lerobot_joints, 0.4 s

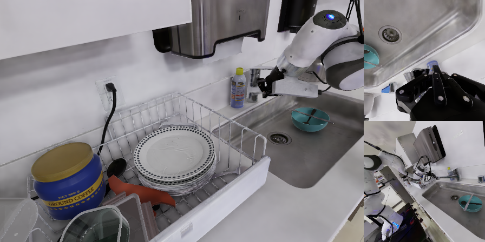R joints -14 22 7 -118 -60 169 88, 697 -54 153, 53 -19 -83, 60 78 20, 1. Camera 294 617 519, 70 -47 -54, -60 -80 -9
{"j1.pos": -13.7, "j2.pos": 22.2, "j3.pos": 6.6, "j4.pos": -117.7, "j5.pos": -60.3, "j6.pos": 168.6, "j7.pos": 87.9, "grip.pos": 1}

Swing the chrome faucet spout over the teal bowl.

{"j1.pos": -34.3, "j2.pos": 20.4, "j3.pos": 15.4, "j4.pos": -125.1, "j5.pos": -52.1, "j6.pos": 178.4, "j7.pos": 55.0, "grip.pos": 1}
